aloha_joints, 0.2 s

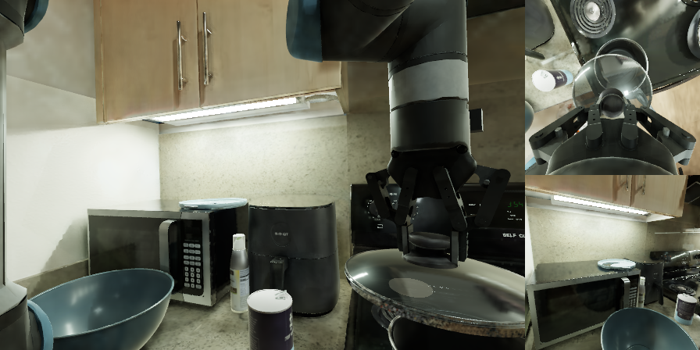R joints -240 -89 99 -100 -90 -40, 361 -360 241, -1 0 -100, -35 -94 0, 36. Camera 22 -299 326, 92 39 0, 39 -92 -3
[-4.190, -1.557, 1.730, -1.743, -1.575, -0.695, 0.43]

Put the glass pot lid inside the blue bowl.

[-4.151, -1.562, 1.742, -1.749, -1.575, -0.725, 0.00]
